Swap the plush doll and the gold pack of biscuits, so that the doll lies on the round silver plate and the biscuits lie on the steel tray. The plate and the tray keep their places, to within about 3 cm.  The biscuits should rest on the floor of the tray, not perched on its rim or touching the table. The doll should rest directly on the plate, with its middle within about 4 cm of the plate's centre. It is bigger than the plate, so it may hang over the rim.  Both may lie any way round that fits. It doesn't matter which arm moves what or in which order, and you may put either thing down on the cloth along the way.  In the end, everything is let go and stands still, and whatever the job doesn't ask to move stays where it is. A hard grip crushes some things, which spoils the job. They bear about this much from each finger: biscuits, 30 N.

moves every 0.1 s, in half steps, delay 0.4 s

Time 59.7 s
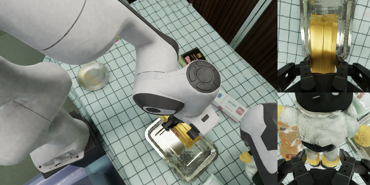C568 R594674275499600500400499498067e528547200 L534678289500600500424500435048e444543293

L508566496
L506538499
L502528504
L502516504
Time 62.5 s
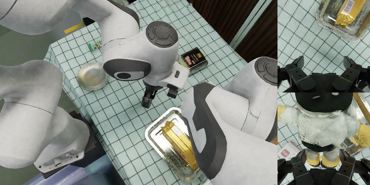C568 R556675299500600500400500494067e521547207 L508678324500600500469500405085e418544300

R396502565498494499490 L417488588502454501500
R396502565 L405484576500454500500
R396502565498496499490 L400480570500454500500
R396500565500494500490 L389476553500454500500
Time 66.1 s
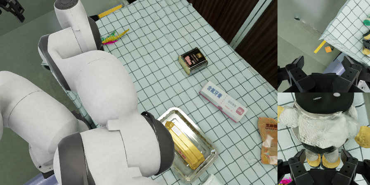C568 R449704365500600500402500479082e490604259 L389652378500600500594500467085e400553264

R499424497
R498400496
R501390496e495446479
R499400497e491456482
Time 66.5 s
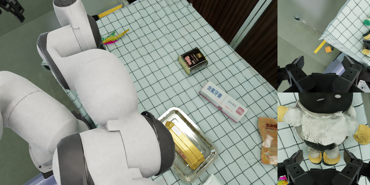C568 R449699366500600500402500479085e491601258 L389652378500600500594500467085e400553264

R499412497
R498444499
R500462500
R498484499
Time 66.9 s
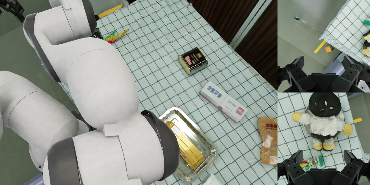C568 R449678366500600500402500479085e491593255 L389652378500600500594500467085e400553264

R498494499
hold
hold
hold
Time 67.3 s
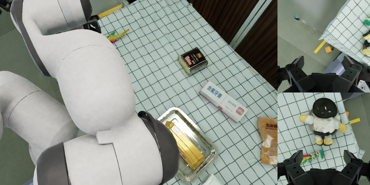C568 R449669366500600500402500479085e490589254 L389652378500600500594500467085e400553264

hold
hold
hold
hold
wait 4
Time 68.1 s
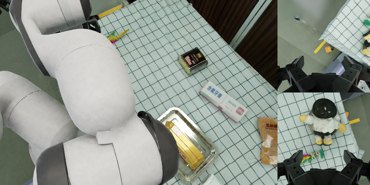C568 R449669365500600500402500479085e490589254 L389652378500600500594500467085e400553264

hold
hold
hold
hold
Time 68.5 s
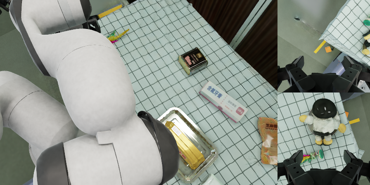C568 R449669365500600500402500479085e490589254 L389652378500600500594500467085e400553264

done
